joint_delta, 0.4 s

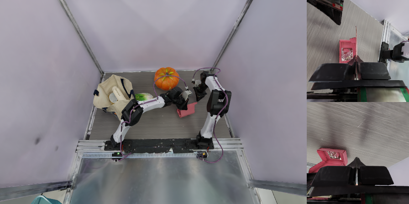R joints -7 115 92 -66 -7 -22, 354 -341 68, 4 12 -99, 26 -96 -11, 0. L joints -56 126 99 -9 27 -8, 252 -223 111, 1 -85 -53, -89 -25 38, 2. Camera -170 16 951, 50 2 -87, -1 -100 -3

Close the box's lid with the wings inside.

L514537508506552461498
